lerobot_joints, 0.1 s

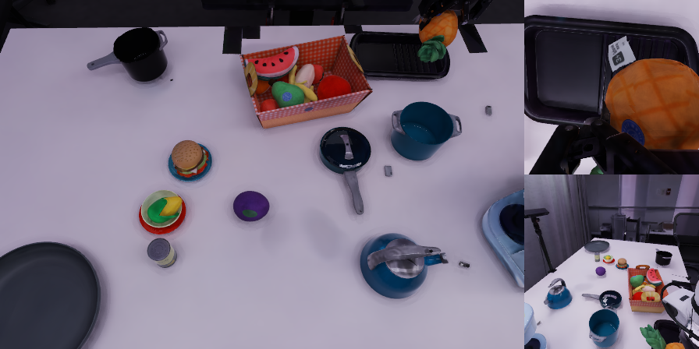R joints 21 17 16 -138 -17 149 51, 373 289 110, -3 -10 -99, -2 99 -10, 75. Camera 1074 -137 721, -45 0 -89, 1 100 0
{"j1.pos": 21.1, "j2.pos": 17.3, "j3.pos": 16.3, "j4.pos": -137.6, "j5.pos": -17.0, "j6.pos": 148.7, "j7.pos": 51.1, "grip.pos": 85}

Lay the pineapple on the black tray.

{"j1.pos": 21.3, "j2.pos": 17.9, "j3.pos": 16.4, "j4.pos": -136.4, "j5.pos": -16.9, "j6.pos": 148.2, "j7.pos": 51.2, "grip.pos": 40}
